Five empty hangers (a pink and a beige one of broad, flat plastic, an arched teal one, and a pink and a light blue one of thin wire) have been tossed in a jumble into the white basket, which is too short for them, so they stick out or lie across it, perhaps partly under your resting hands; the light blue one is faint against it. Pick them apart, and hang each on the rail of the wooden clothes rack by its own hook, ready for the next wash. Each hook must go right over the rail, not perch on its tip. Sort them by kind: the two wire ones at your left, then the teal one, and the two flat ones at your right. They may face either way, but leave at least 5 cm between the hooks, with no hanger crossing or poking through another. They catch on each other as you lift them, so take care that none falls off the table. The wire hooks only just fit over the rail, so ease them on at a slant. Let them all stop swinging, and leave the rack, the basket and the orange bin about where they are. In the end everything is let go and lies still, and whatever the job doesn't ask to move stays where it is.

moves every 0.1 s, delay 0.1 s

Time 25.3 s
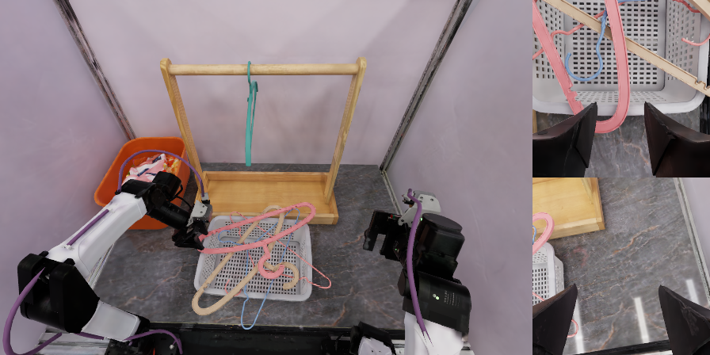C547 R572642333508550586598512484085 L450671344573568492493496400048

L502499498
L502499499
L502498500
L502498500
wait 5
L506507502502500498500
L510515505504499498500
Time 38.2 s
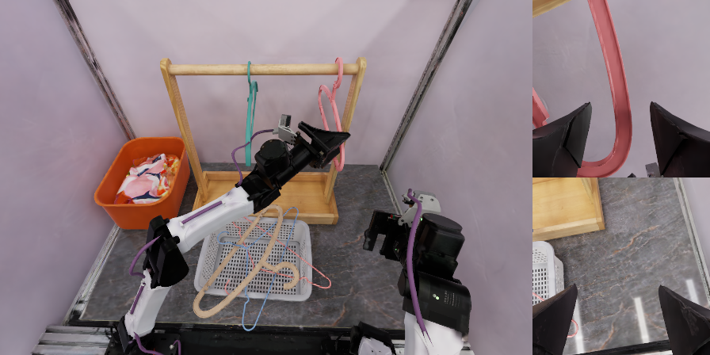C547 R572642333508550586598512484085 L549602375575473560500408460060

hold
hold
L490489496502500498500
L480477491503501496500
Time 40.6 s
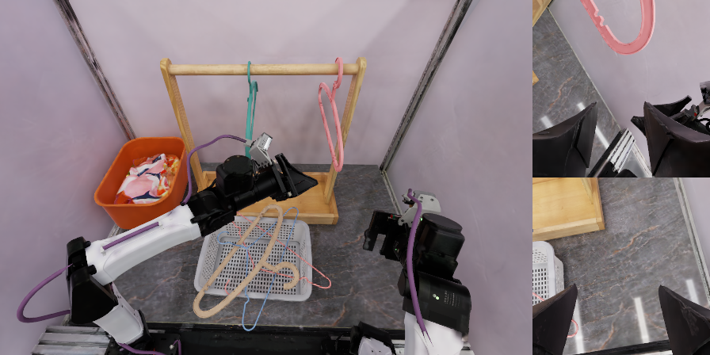C547 R572642333508550586598512484085 L522621351581512557547429447047

L456537492502495519500
L455539493502494519500
L455541492502495520500
L457542492502495520500
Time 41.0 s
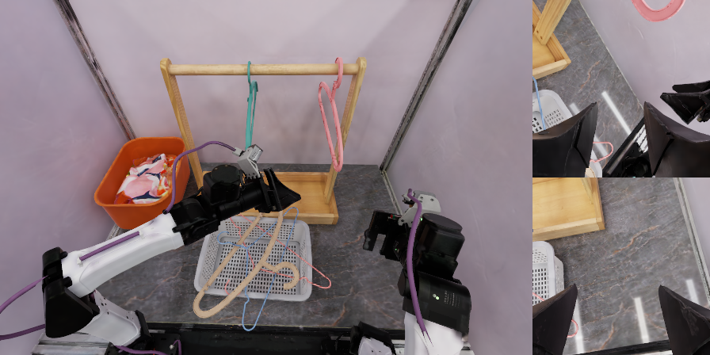C547 R572642333508550586598512484085 L511631348578523559558439446047

L457541491502495520500
L456542491502495520500
L455543490501495520500
L463534494501495516500
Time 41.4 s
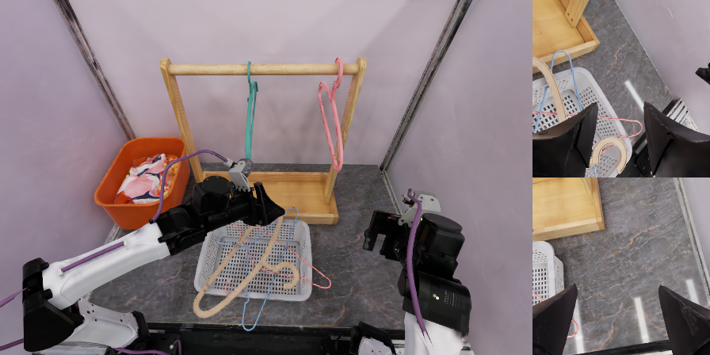C547 R572642333508550586598512484085 L502639345574532560566450445047

L463534494501495516500
L461536493501496517500
L456543491501496519500
L462535493501496516500
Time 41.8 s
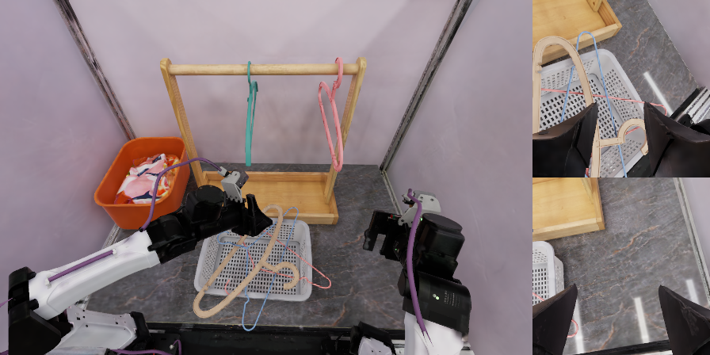C547 R572642333508550586598512484085 L492649343568541561573461444047

L462534493501496516500
L461535492501496517500
L456542490501495519500
L462535492501495516500
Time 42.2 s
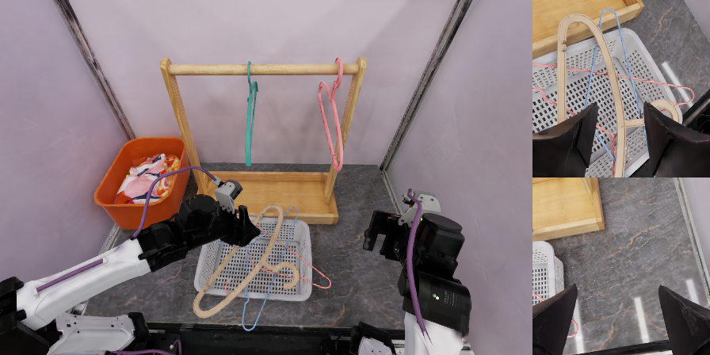C547 R572642333508550586598512484085 L483656340563547562578471444047

L462534492501495516500
L463532493501496515500
L462535492500496516500
L465532493500496514500
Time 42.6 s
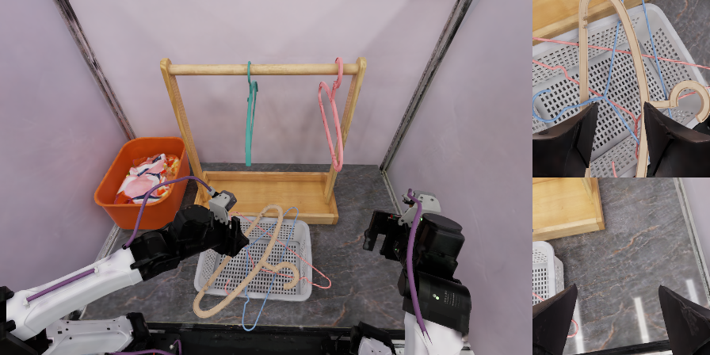C547 R572642333508550586598512484085 L476662338558552563580480443047

L469528494500496513500
L472526494500496511500
L474524494499496510500
L476521495499496508500
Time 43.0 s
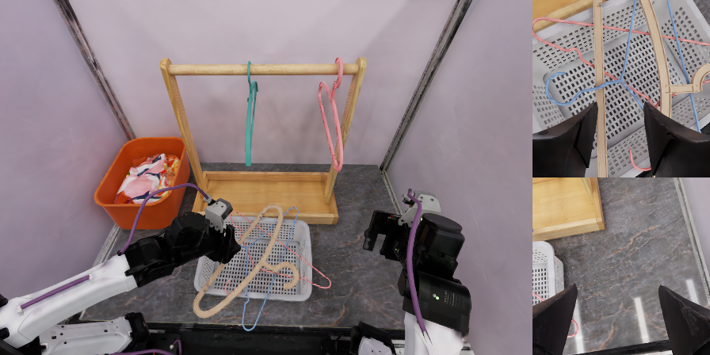C547 R572642333508550586598512484085 L471666337554555564581486443047

L478520495499496508500
L480518496499496507500
L481518496499496507500
L482518495499497506500
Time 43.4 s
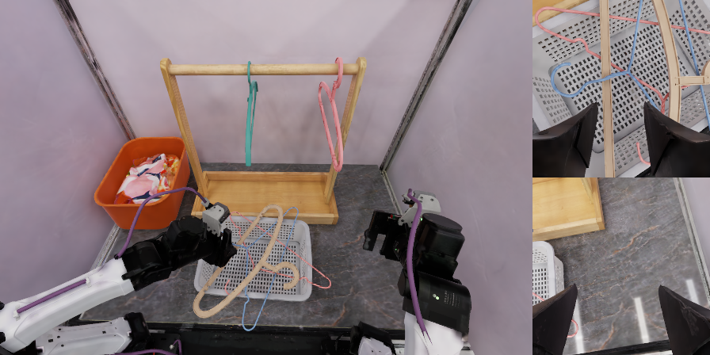C547 R572642333508550586598512484085 L469668336553556564581488443047

L481519494499497506500
L483517495499497506500
L485514497499497505500
L487513498499496505500
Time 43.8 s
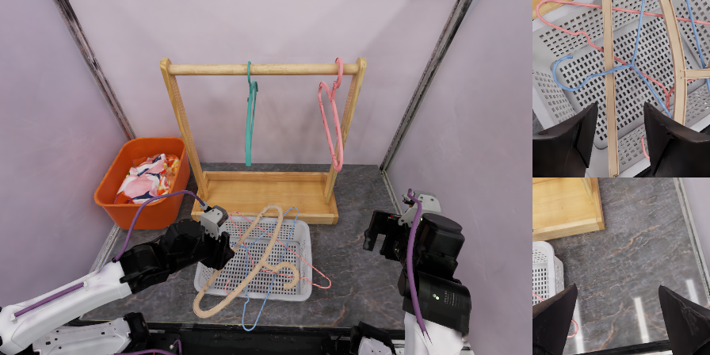C547 R572642333508550586598512484085 L467669335553556564581489443047

L487513498499496505500
L487513498499496505500
L487513498498496504500
L489512498498497504500
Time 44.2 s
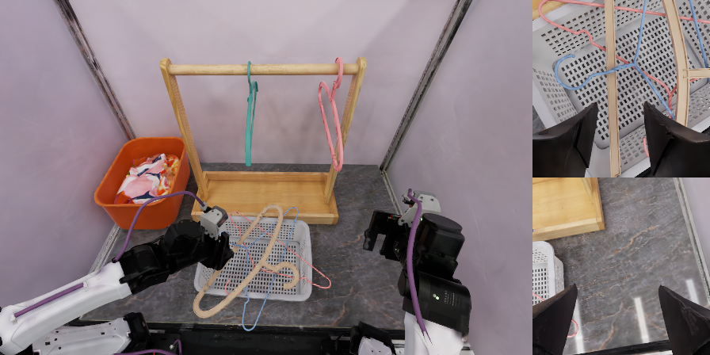C547 R572642333508550586598512484085 L466671335551557564582491444047

L492507499499498503500
L496503500
L498501501
hold
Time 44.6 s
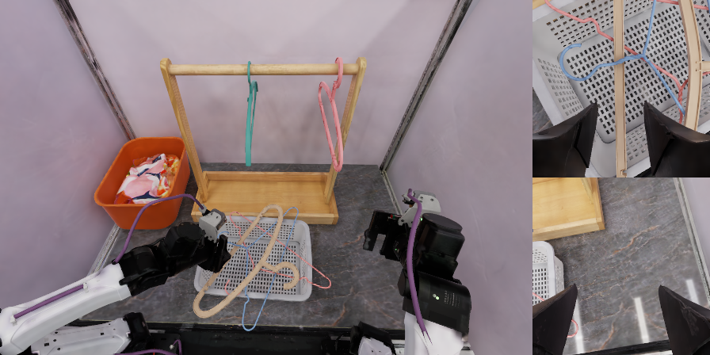C547 R572642333508550586598512484085 L464673334548559565583493445047

hold
hold
L506507504501499496500
L510514508502498494500
L512521509502498494500
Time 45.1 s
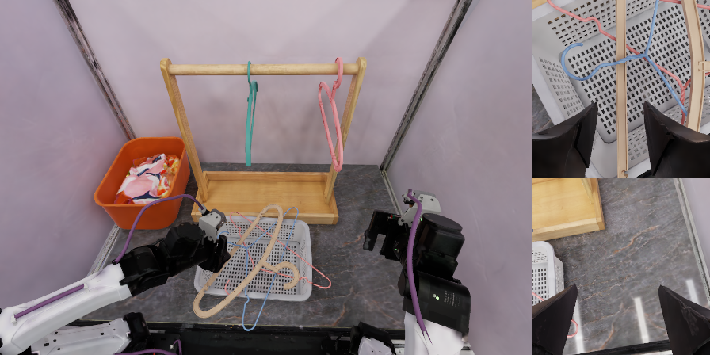C547 R572642333508550586598512484085 L464677334547560565584493446047

L513520510502498494500
L514516509502498494500
L512513508502499494500
L511511507502499495500
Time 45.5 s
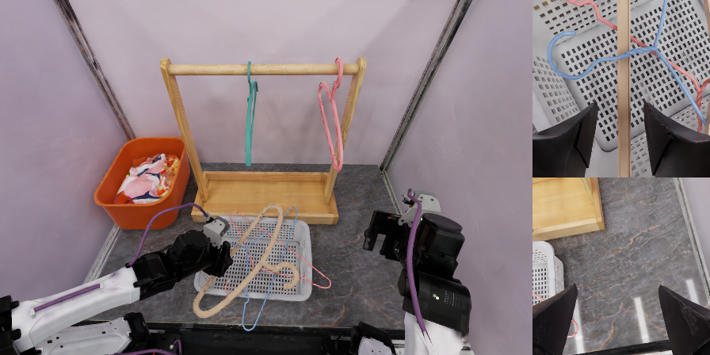C547 R572642333508550586598512484085 L465684335547560565584492446047

L511512506501499496500
L508508504501500498500
L506503502500501499500
L505498502501501498460
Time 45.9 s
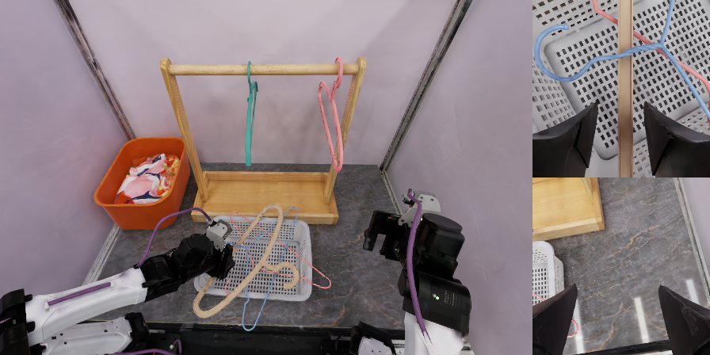C547 R572642333508550586598512484085 L465689335546561565584492447047

L506496502501501498460
L505496502501501498467
L505497502501501498488
L505497502501501498488
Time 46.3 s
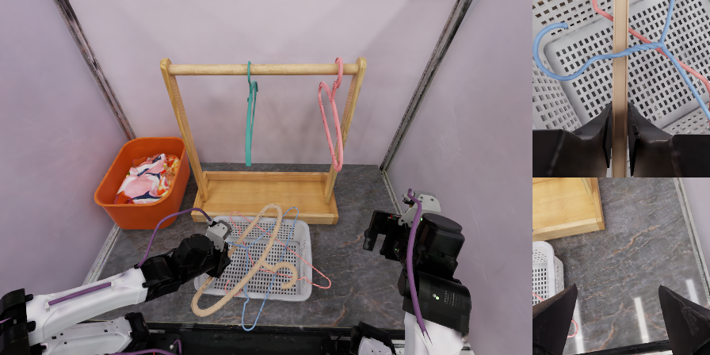C547 R572642333508550586598512484085 L465688336547560565584492447013

L505497502501501498488
L508492497500500497490
L510488492499499496490
L512487488499499496490
L512487486499499496490
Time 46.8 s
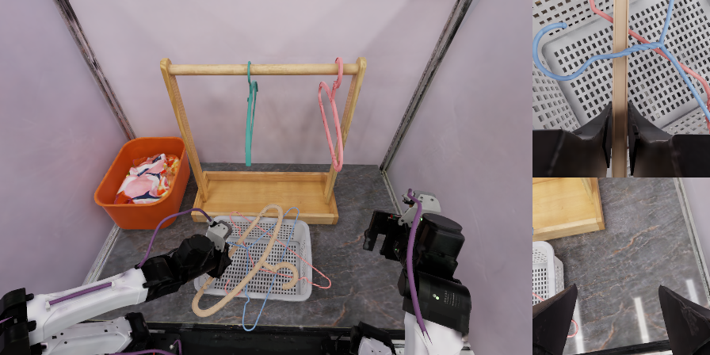C547 R572642333508550586598512484085 L467688334547560564584492446013

L511486486499498496490
L510486487499498497490
L509486486498498497490
L509486485498498497490
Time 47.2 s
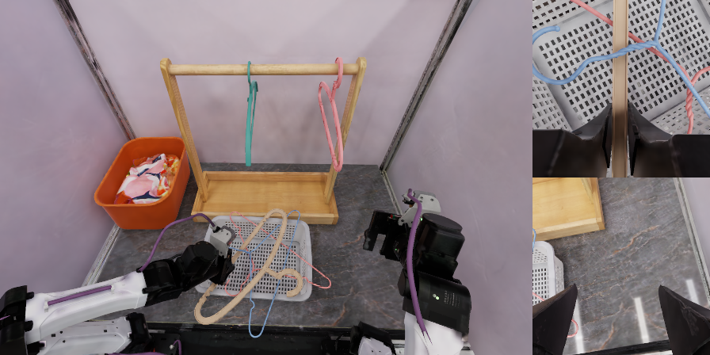C547 R572642333508550586598512484085 L470688329548561562583490445014

L507481487498498498490
L505476488
L502469492499498499490
L500465495
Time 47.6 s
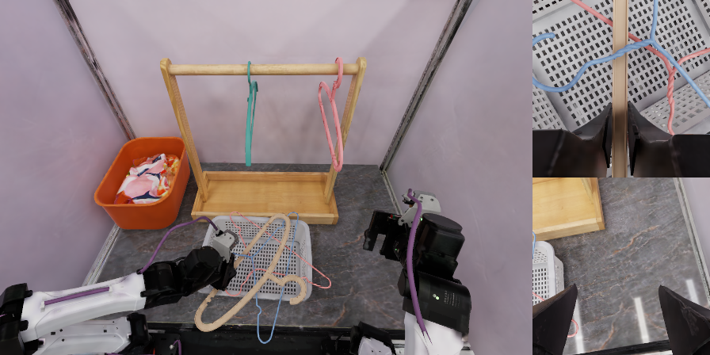C547 R572642333508550586598512484085 L471686325548563561583490444014

L500459497
L500455497501498498490
L501457497
L501460498502499498490
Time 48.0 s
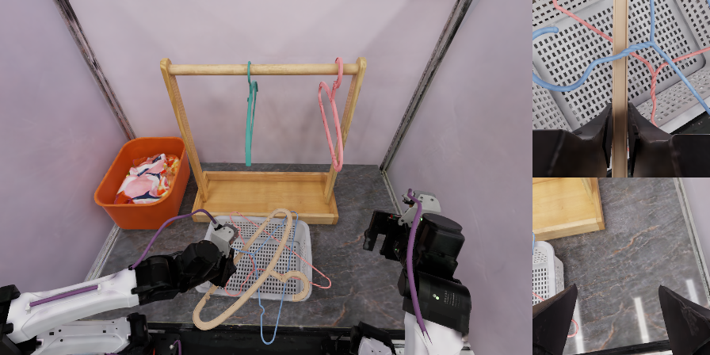C547 R572642333508550586598512484085 L472675325549562561582489444014

L498473498
L497483498
L497489498
L498489498
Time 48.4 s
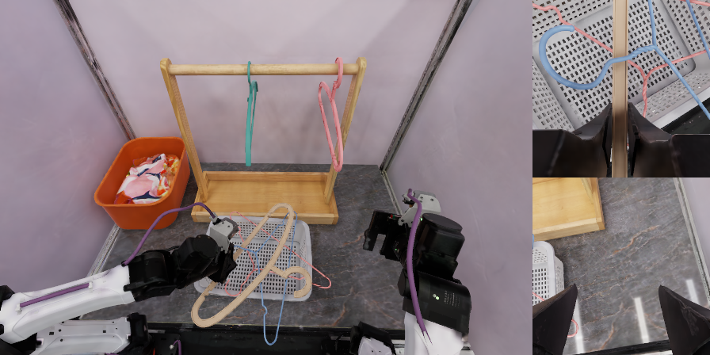C547 R572642333508550586598512484085 L472672325549562561583490444014

L500487499
L500487499501499497490
L501487500501499497490
L500490500501499497490
